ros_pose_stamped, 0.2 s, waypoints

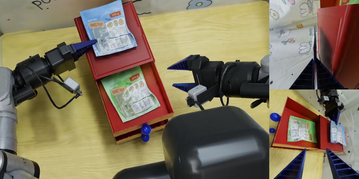R 322 -57 295, 33 75 -57, 77 14 63, 51. L 485 135 249, 26 -96 -6, 0 7 -100, 7. Camera 48 109 1266, 26 -6 -96, -21 -98 0
right_pose: {position: {x: 0.3221, y: -0.0569, z: 0.2952}, orientation: {x: -0.467, y: -0.753, z: -0.459, w: 0.068}}
right_gripper: {position: 0.0511}
left_pose: {position: {x: 0.4853, y: 0.1353, z: 0.2494}, orientation: {x: -0.088, y: 0.724, z: -0.678, w: 0.096}}
left_gripper: {position: 0.0066}

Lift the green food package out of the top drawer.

right_pose: {position: {x: 0.3186, y: -0.0506, z: 0.2918}, orientation: {x: -0.511, y: -0.763, z: -0.390, w: 0.063}}
right_gripper: {position: 0.0520}
left_pose: {position: {x: 0.4851, y: 0.1352, z: 0.2384}, orientation: {x: -0.093, y: 0.730, z: -0.671, w: 0.095}}
left_gripper: {position: 0.0000}
